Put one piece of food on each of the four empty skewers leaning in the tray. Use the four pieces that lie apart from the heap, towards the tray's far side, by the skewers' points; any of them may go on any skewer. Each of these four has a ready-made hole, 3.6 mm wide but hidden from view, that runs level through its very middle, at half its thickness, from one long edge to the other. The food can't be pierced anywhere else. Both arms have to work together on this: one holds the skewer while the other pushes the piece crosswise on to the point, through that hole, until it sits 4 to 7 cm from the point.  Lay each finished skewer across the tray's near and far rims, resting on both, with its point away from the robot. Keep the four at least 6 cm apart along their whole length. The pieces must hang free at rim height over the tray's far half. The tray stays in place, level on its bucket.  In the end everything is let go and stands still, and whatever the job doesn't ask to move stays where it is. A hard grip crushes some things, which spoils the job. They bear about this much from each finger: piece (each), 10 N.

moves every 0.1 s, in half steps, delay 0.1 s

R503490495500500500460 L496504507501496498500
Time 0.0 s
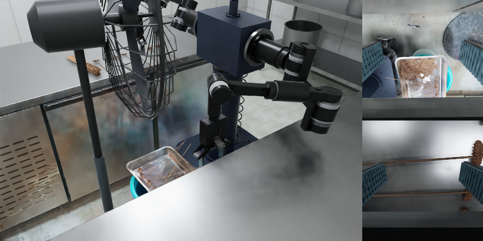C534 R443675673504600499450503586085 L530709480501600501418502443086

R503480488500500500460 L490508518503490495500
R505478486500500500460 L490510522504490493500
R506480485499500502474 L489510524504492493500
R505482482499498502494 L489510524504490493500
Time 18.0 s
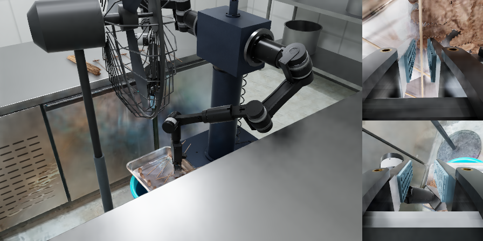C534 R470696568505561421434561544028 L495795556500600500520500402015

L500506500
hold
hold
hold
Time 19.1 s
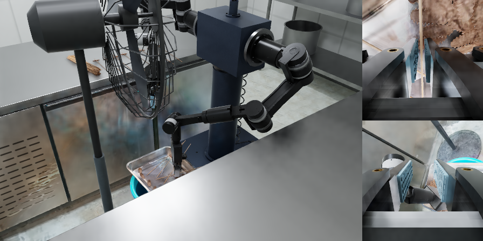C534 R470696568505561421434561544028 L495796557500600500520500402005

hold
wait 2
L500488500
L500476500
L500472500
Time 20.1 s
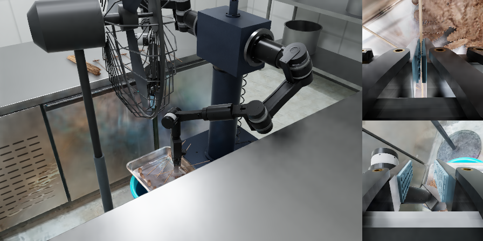C534 R470696568505561421434561544028 L495789557499600500520500402001

L497474501500492500500
L497474501500494500500
L494474501500492500500
L492474502500490500500
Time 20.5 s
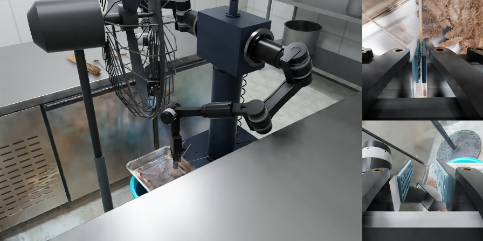C534 R470696568505561421434561544028 L494783557499600500525500403001

L493474503500490500500
L493474503501488498500
L493474500501488498500
L493474500500490500500
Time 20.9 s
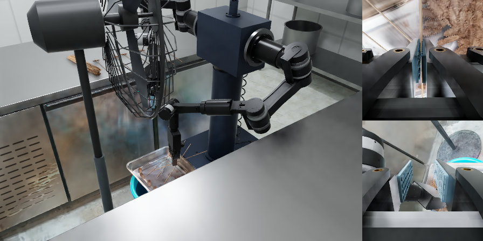C534 R470696568505561421434561544028 L492777557499600500534500406001

L493474500501488498500
L494474501503488499500
L493474500503490499500
L494474498502488497500
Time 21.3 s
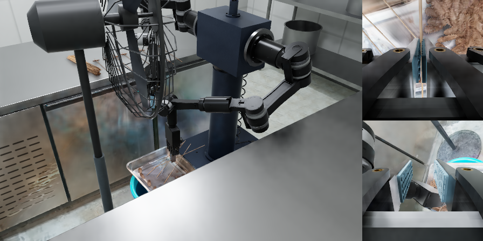C534 R470696568505561421434561544028 L491771558500600502541502409001

L494474501502488497500
L494474501502490497500
L494474498502488497500
L494472498504488498500
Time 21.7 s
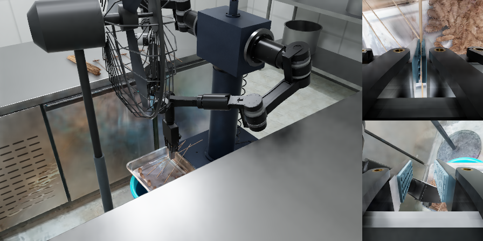C534 R470696568505561421434561544028 L490766557502600503549502413001

L495474497505488496500
L497474498503488495500
L497472498503488495500
L495474497503488495500
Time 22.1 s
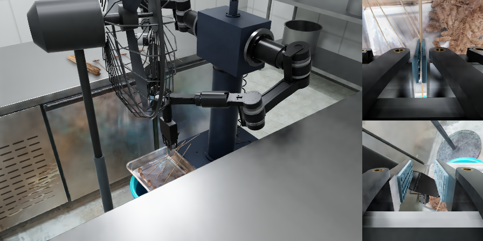C534 R470696568505561421434561544028 L489760557505600507557503418001

L495474497503488495500
L495472497506488494500
L495474497506488494500
L497474498504488493500
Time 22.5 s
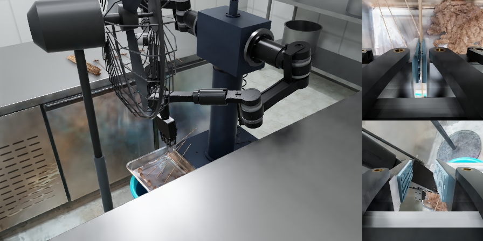C534 R470696568505561421434561544028 L488754556508599511565503424001

L497474498504488493500
L495474497504488493500
L496474495506488494500
L497472498505488496500
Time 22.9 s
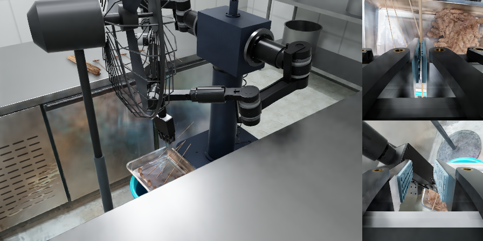C534 R470696568505561421434561544028 L487749556511598515571503430001

L497474498503486495500
L495474497504486493500
L495474497506488494500
L496474499505488496500
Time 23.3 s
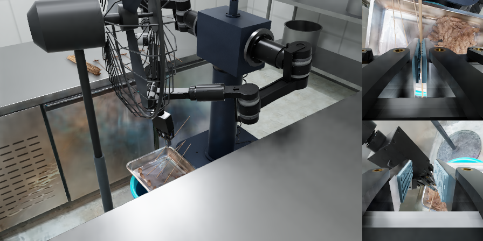C534 R470696568505561421434561544028 L486743555514597520578502438001

L496474499504486498500
L495472497504486498500
L495474497505488496500
L496474499504488498500
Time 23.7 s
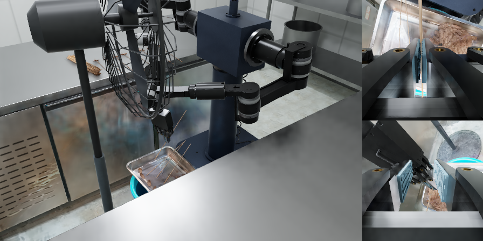C534 R470696568505561421434561544028 L485738555513596524583502445001

L494472501503486499500
L494474501503486499500
L493474500502486501500
L493474503502486504500
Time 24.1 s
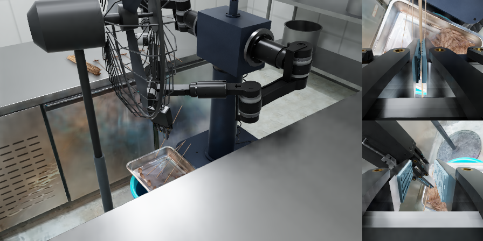C534 R470696568505561421434561544028 L484731555512595528589502455001

L493474503502486504500
L493474503501486506500
L491474503502486508500
L491474506502488508500
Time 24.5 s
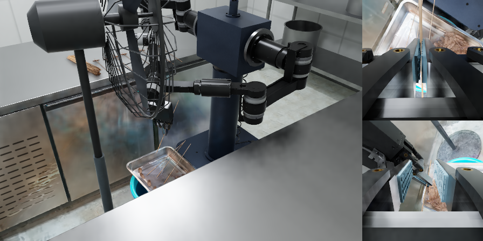C534 R470696568505561421434561544028 L483726556505595530594506465001

L492476504502486508500
L491476506500486510500
L491476506499486512500
L492476509499488512500
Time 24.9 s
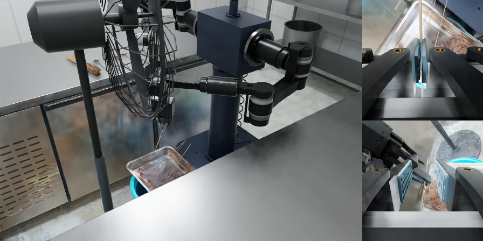C534 R470696568505561421434561544028 L480720557495595531596513476001

L488476507500486514500
L489478509500486514500
L488478507501490513500
L489476509501490513500
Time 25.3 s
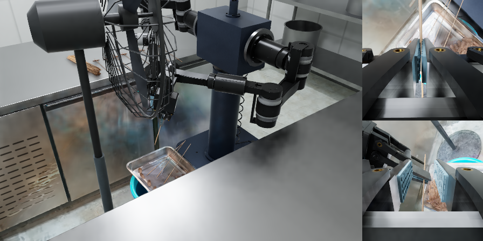C534 R470696568505561421434561544028 L478715559482594530596523486001

L488478507499490512500
L487478505499494509500
L483478503500494507500
L486480503501494506500
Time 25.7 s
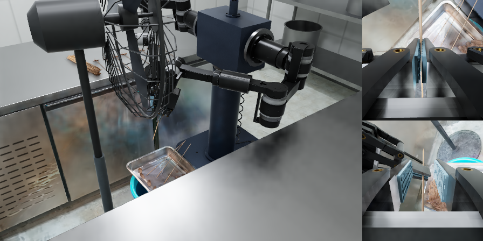C534 R470696568505561421434561544028 L475711560473592528595531492001

L484480502
L481480499
L481480499
L483482500
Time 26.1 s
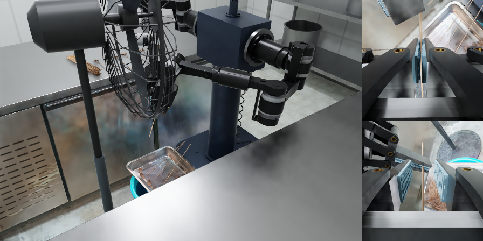C534 R470696568505561421434561544028 L470706560470591528594533494001

L483482500
L483480500
L490488500
hold
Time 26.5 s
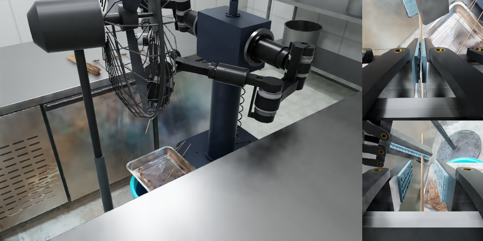C534 R470696568505561421434561544028 L467702560470591528594533494001

hold
hold
R500500500500500500493 L499502502
R500500500500500500493 L498504503
R500500500500498500486
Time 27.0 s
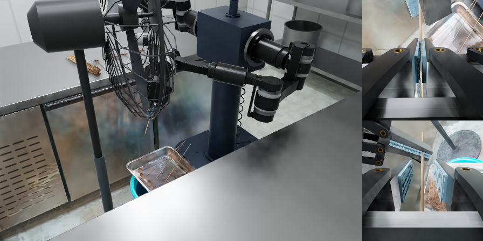C534 R470696568505561421434561544024 L466702560470591528594533494001

R500500500500500500488
R500500500500500500489
R500500500499498502493
hold
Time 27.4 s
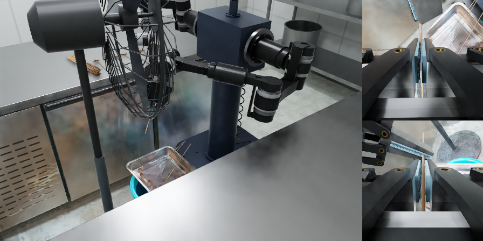C534 R470696568505561421434561543003 L466702561470591528594533494001

hold
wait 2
L500500500499500502540
L500500500499500502540
L500500500500500500540
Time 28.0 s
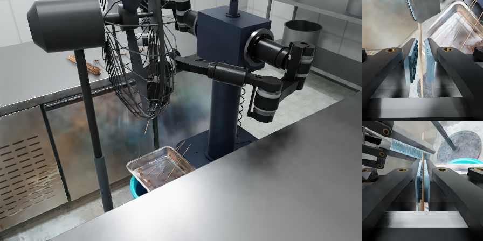C534 R470696568505561421434561543001 L467702561470591528594533494019

L500500500500500500523
L500498500500500500510
hold
hold
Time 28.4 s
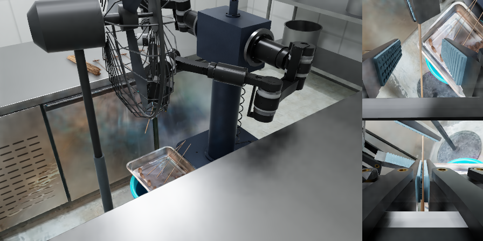C534 R470696568505561421434561543001 L466702561470591528594533494050

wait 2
L509492497
L517486492
L517486492
L520490492
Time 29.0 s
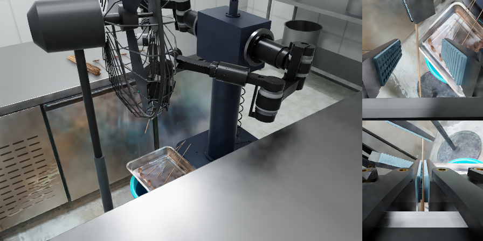C534 R470696568505561421434561543001 L468700560469591528594534494050

L524494492
L521496495
L521500497
L525502495
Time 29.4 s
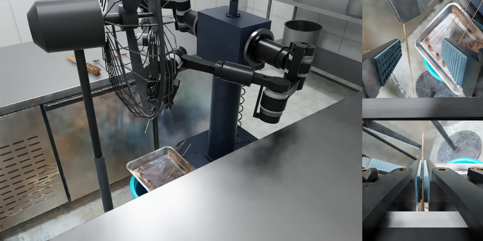C534 R470696568505561421434561543001 L473699559469591528594533494050

L522504496
L522508496498502499500
L523512494497504498500
L519510493497504498500
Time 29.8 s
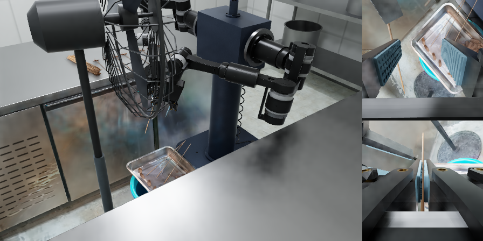C534 R470696568505561421434561543001 L478700558470591528594533493050

L517514492493508496500
L518518491491510496500
L514516493492510497500
L511518491492512494500
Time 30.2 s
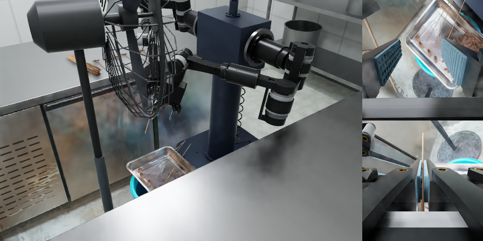C534 R470696568505561421434561543001 L482704556474593524594530486050

L512522489488514492500
L511522491487512494500
L511522491489514495500
L510522490488516492500
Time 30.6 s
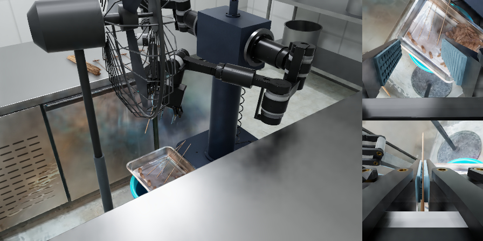C534 R470696568505561421434561543001 L485708554481596519594524474050

L508522488488514492500
L508522491490514493500
L510524490490514493500
L507524490490514493500
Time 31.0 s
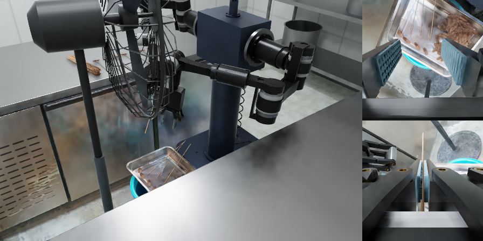C534 R470696568505561421434561543001 L487713551488598512591516462050

L507524490490514493500
L507524490489516495500
L504522491489514495500
L504524491490514493500
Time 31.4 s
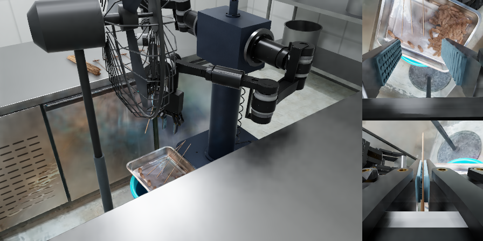C534 R470696568505561421434561543001 L488718549493600505587508451050

L504526491490516493500
L503524492492514494500
L501524491491512496500
L501526491491514496500
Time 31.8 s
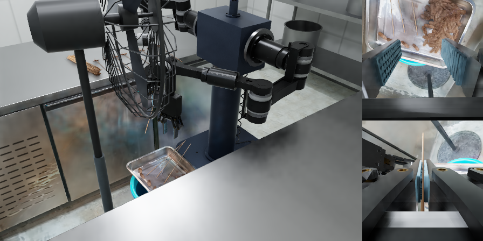C534 R470696568505561421434561543001 L489724546498600498581501441050

L501524491493514496500
L500524490493512496500
L498526492492514497500
L499526494492512497500
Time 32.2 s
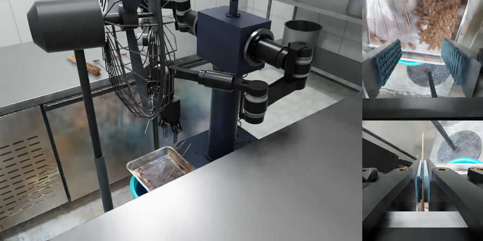C534 R470696568505561421434561543001 L489729544500600492574495433050

L497524493493512496500
L496524492495514497500
L496524492494512498500
L496526492494510498500
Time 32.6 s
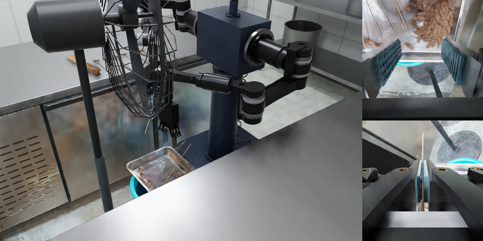C534 R470696568505561421434561543001 L488735542502599487567489426050

L494526494497512498500
L494524494497512498500
L493524496496512499500
L493526496498512499500
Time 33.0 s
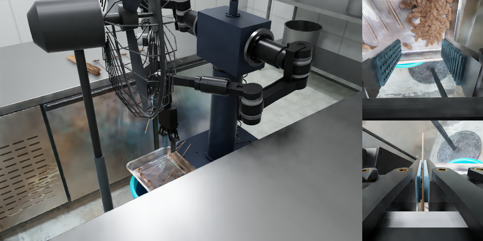C534 R470696568505561421434561543001 L487740540502599483560485421050

L493524496498510499500
L492524494497510501500
L491526496498512499500
L492524494498510499500
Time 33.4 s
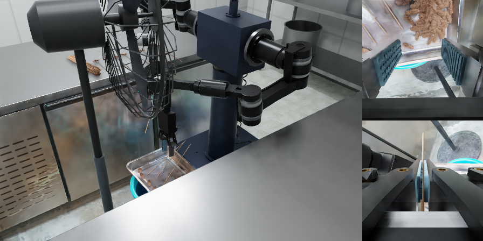C534 R470696568505561421434561543001 L486745539501598482553484416050

L492524494499510502500
L491524496499510502500
L491522496500510500500
L490524493500510500500
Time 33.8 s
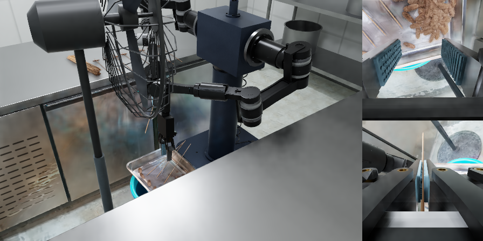C534 R470696568505561421434561543001 L484751538499598481546483413050

L491526496502510501500
L491524496502510501500
L489522498501508503500
L488524497501508503500
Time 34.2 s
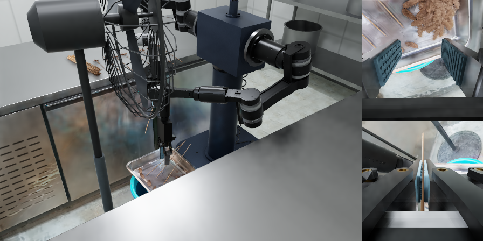C534 R470696568505561421434561543001 L481756537497598482539484409050

L488524497502510501500
L488524497502510501500
L489524498503510502500
L489524498503508502500
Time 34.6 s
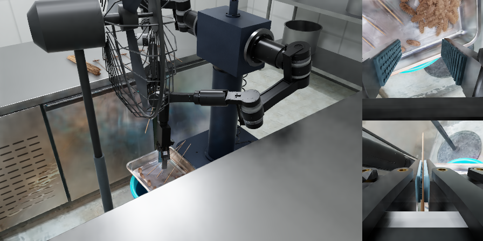C534 R470696568505561421434561543001 L479761536494598483532486406050

L489524495502508504500
L488524497502510504500
L488522497503508502500
L488522497503508502500
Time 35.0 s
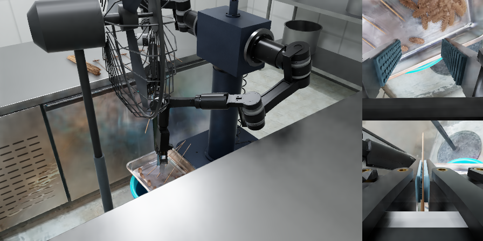C534 R470696568505561421434561543001 L476766535491599486526488404050

L488524497502508504500
L489524498502508504500
L488524497505510503500
L488524497505508503500
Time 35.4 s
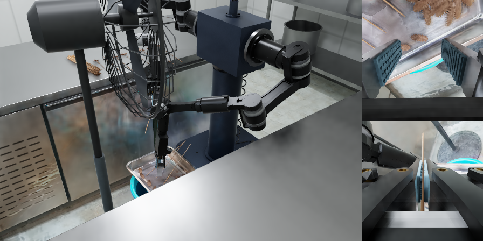C534 R470696568505561421434561543001 L473771535487599489519491402050

L488522497502506504500
L487522498504508505500
L487524498504510505500
L488522497504508505500
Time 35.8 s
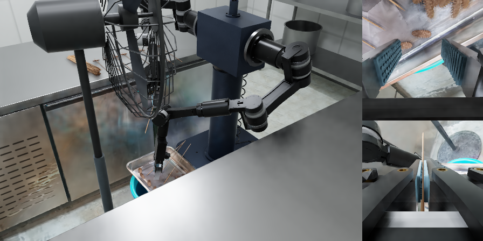C534 R470696568505561421434561543001 L470776535483598493512495401050

L489522498502506504500
L492522497502504504500
L494518498503504502500
L494516498502504501500
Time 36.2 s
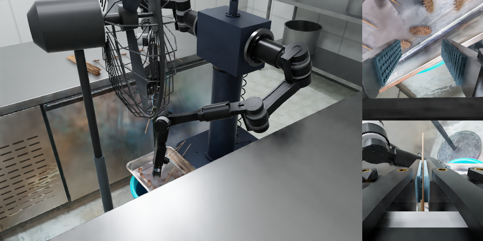C534 R470696568505561421434561543001 L468781534480598495508497400050

L496514499501502503500
L497514501
L498514499502502501500
L497512501
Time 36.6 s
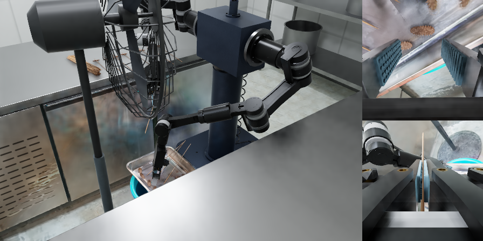C534 R470696568505561421434561543001 L467784534479598497506498400050

L497510501501502503500
L497510501
L498508499
L500506500
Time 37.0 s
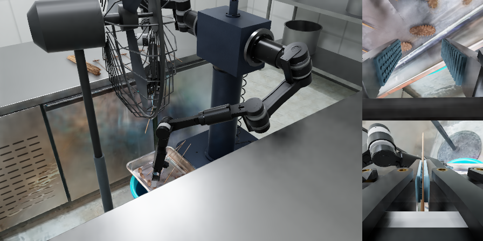C534 R470696568505561421434561543001 L467786534478597497505499400050

L500506500
L500506500
L500506500
L500506500501500503500
